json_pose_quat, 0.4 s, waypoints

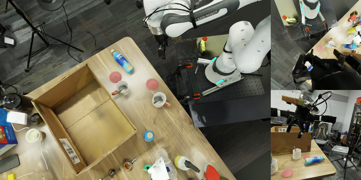R 350 -73 332, -24 27 -93, 34 92 18, 84. Camera 570 360 1233, -4 -27 -96, -99 14 0
{"arm": {"position": [0.350, -0.073, 0.332], "rotation": [0.145, -0.158, -0.970, -0.116], "gripper": 0.084}}

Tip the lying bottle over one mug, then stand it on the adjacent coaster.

{"arm": {"position": [0.377, -0.094, 0.307], "rotation": [0.149, -0.191, -0.964, -0.111]}}
